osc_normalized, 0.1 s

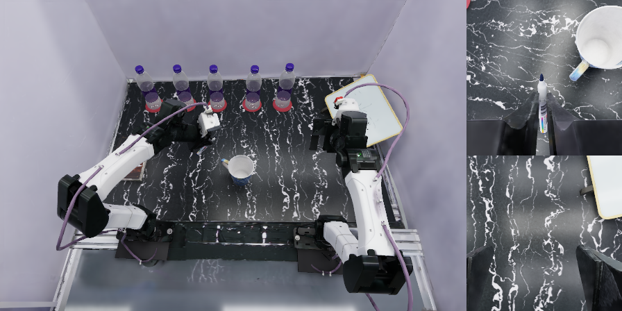R 276 -296 227, 81 2 -59, 2 -100 0, 90. L 275 92 192, 35 -74 -58, -93 -32 -15, 8. Camera -214 -38 958, 49 5 -87, 6 -100 -3

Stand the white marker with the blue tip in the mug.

[0.000, 0.000, 0.000, 0.000, 0.000, 0.000, -1.00, -0.028, -0.091, 0.046, -0.060, -0.005, 0.010, 1.00]
